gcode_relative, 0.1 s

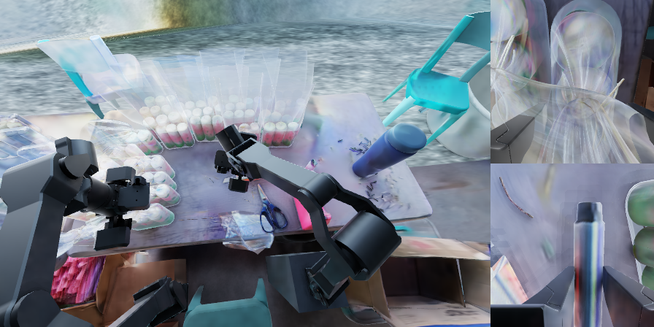R 382 -15 43, 47 4 -88, 86 -26 44, 14. L 218 285 137, 1 0 -100, -100 -7 -1, 49. Camera 81 4 635, 44 -5 -89, -10 -99 0

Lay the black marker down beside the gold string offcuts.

T1 G91 G1 X-1.6 Y4.8 Z2.8 A0.7 B0.6 C-3.7 S0.0
T2 G91 G1 X0.9 Y1.8 Z4.9 A0.2 B-0.7 C0.4 S48.3
